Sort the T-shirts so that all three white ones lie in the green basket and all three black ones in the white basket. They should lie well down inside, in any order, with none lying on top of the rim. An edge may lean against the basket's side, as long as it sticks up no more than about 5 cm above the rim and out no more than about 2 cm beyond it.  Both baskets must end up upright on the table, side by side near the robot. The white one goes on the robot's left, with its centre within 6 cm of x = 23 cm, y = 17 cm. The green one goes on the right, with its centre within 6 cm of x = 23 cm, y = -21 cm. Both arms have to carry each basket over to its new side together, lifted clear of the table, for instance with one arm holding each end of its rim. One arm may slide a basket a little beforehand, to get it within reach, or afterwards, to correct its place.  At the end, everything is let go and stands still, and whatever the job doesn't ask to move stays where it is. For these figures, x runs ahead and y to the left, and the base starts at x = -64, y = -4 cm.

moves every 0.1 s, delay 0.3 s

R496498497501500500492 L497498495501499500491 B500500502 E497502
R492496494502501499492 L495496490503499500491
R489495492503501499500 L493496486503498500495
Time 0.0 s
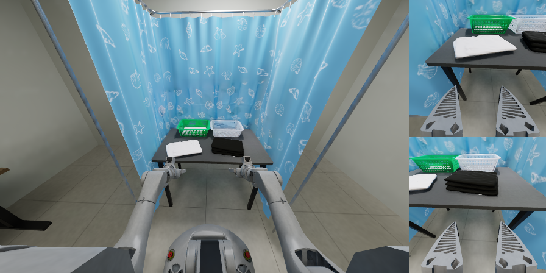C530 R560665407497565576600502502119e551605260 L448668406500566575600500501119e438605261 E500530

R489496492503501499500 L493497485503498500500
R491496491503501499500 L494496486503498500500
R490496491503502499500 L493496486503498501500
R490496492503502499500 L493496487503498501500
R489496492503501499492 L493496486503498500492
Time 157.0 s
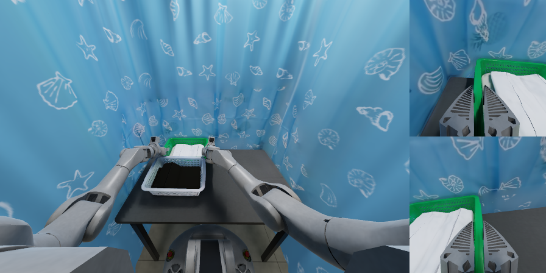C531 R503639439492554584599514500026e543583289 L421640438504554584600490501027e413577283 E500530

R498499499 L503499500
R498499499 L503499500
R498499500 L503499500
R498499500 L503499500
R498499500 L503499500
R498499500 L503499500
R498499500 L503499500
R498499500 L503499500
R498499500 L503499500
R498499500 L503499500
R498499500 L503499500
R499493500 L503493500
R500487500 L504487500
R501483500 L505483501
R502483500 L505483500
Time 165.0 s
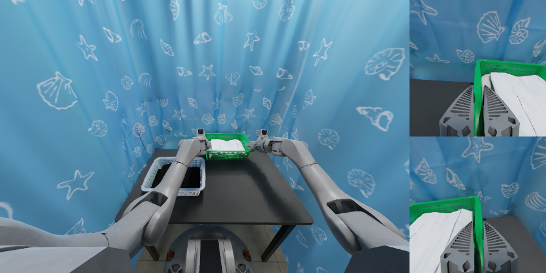C531 R581623433491554584599515501026e588588282 L498624433505554584600490501027e453586289 E500530

R513500490 L513500490e500502497
R511500488 L512500488e498503496
R509500487 L509500488
R509501487 L509501487
R510501486 L510502486
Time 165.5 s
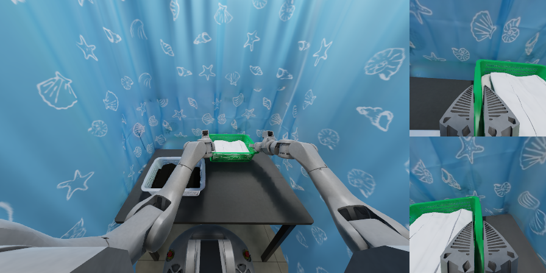C531 R587623430491554584599515501026e592589278 L504623429504554584600490501027e455587288 E500530

R510501486 L510502486
R510502486 L510502486
R506501491 L506501491
R504501490 L504501490
R504500487 L504501487e497504494
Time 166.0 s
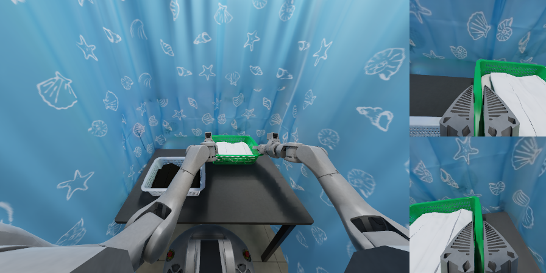C531 R591623424491553584599515501026e595590272 L509624423505554584599490501027e456589284 E500530

R505502484 L505502485e497505491
R505502484 L505502485
R504501484 L504502484
R504502484 L504502484
R504502484 L504502484
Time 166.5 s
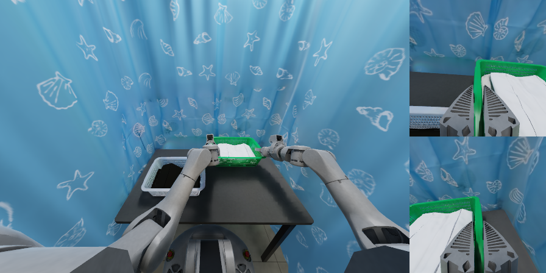C531 R594623418491553584599515501026e597591267 L511624417505554584599490501027e456591280 E500530

R503502489e498503491 L503502489
R502502489e497504491 L502502489
R501501487 L502501487
R501501484 L502502484
R501502483 L501502483
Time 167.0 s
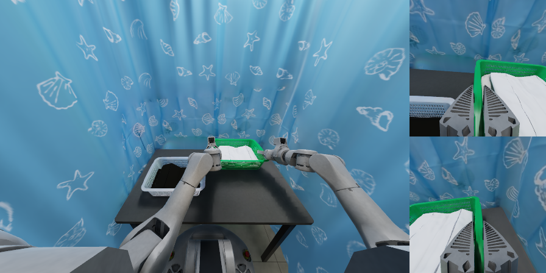C531 R595624412491553584599515501026e598592261 L513624411505554584599490501027e457594276 E500530

R501503483 L501503483
R501503483 L501503483e505506483
R502503483 L502503483e506506482
R501502489 L502503488
R501502489 L501502489
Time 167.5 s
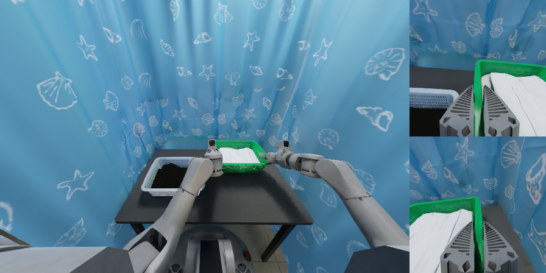C531 R596624404491553584599515501026e599594254 L513624404505553584599490501027e457596270 E500530

R502500486 L501501486
R502501483 L502502483
R501502483 L501502483
R501502483 L501502483
R501502484 L501502483e505504482
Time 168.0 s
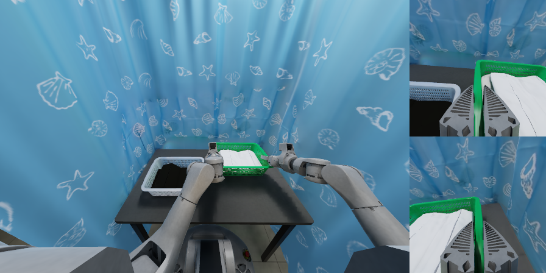C531 R596624399491553584599515501026e599594249 L514625398505554584599490501027e459598265 E500530

R501502484 L501502484e506504481
R501501489 L502503489
R501502490 L501504489
R501503488 L501504487
R501504486 L501505485
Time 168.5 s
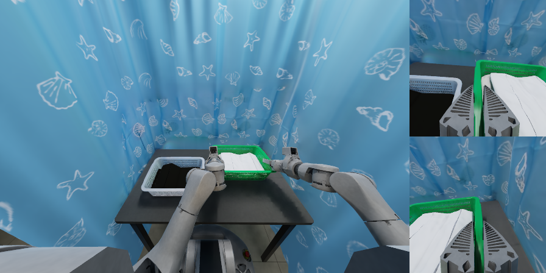C531 R597626391491554584599514501026e600594241 L514626391505554584599490501027e460600257 E500530

R502504485 L502506485
R502504485 L502506485
R501504485 L501506484e503502481
R500503487 L500505485e504502481
R501507491 L501510489
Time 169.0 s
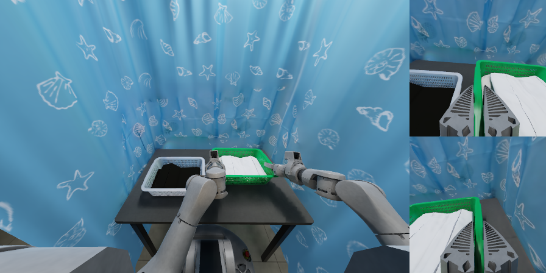C531 R598628385491554584599515501026e600594235 L515627385505554584600490501027e459601252 E500530

R501511495 L502513494
R501514497 L501515496
R501515497 L501516496
R501514497 L501516496
R501514496 L501516496
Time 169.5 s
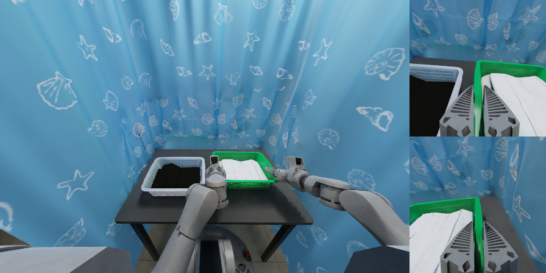C531 R598632381491554584599515501026e599593229 L515632380505554584599490501027e459602246 E500530

R501514497 L501515496
R500512498e493503497 L500513497
R500510499e493503498 L500512498
R500508499500500500518 L500508498500499500518
R500505499500500500518 L500505498500499500518
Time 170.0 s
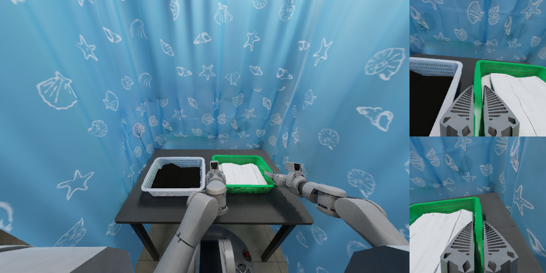C531 R598638380491554584599515501026e598593226 L515639379505554584599490501027e457602244 E500530

R500503499500500500517 L500503498500500500517
R503501500 L498502499
R503502499 L498502499
R504502499 L498502499
R503501499 L498502499
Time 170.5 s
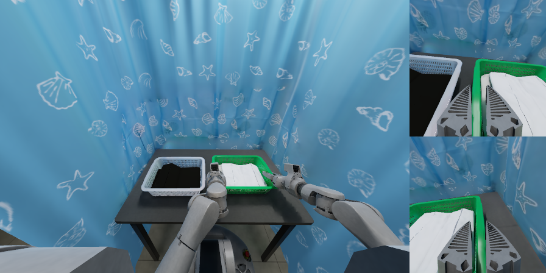C531 R597640380491553584599515502042e596594225 L516641379505553584599489501043e457602244 E500530

R502495500 L498495499
R501488500 L499489500
R501483500 L500485500
R500483500 L500485500
R500483500 L501484500
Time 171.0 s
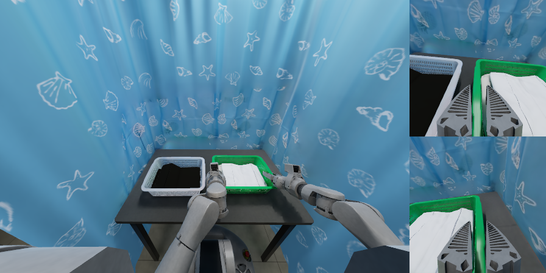C531 R598640379491553584599515501042e596594225 L516640379505553584599489501043e457602244 E500530

R500485501 L501487500
R501484502 L501486500
R501483501 L501485500
R500482501 L502484501
R500482501 L502484501
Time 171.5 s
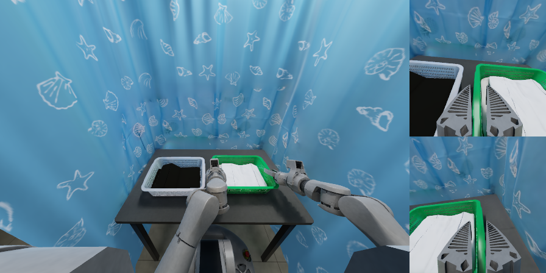C531 R598633379491553584599515501042e597594226 L515633378504554584599490502043e459602244 E500530

R500481502 L501483500
R500484502 L501486500e510499500
R500484501 L501486500e511498500
R500489501e499501506 L501492500e503499503
R500488501 L501491500
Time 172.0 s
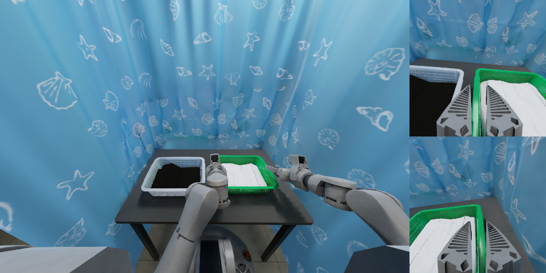C531 R598626379491553584599515501042e598594228 L515626379504553584599490501043e461602245 E500530

R501485501 L500487500
R500481501 L502484500
R500487501e502500507 L502489500e503499505
R500488501 L503489500
R500488500 L502489500
